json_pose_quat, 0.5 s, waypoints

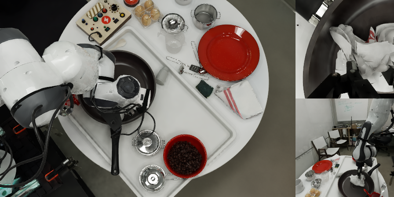R 483 -47 68, -1 19 -98, 2 98 19, 34. Camera 305 -415 1409, 19 23 -96, 77 -64 0
{"arm": {"position": [0.483, -0.047, 0.068], "rotation": [0.005, -0.009, -0.996, -0.094], "gripper": 0.034}}

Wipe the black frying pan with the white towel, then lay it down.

{"arm": {"position": [0.484, -0.057, 0.060], "rotation": [0.004, 0.012, -0.996, -0.088], "gripper": 0.000}}
